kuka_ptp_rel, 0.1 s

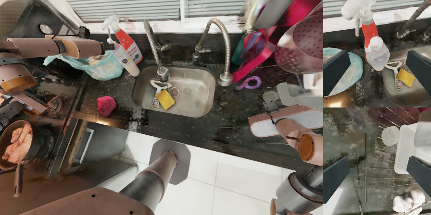R joints 122 -71 -96 -114 4 117 -28, 464 -438 253, 46 -27 -85, 38 -80 46, 78. L joints -141 -68 149 -119 -20 97 -57, 593 235 423, 70 -12 -71, -18 -98 0, 78. Camera 303 -149 752, 21 25 -95, 22 -96 -20

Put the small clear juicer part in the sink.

R: PTP_REL {A1 -0.19, A2 -4.11, A3 3.56, A4 1.75, A5 -4.54, A6 -4.10, A7 5.43}
L: GRIP(78.0)
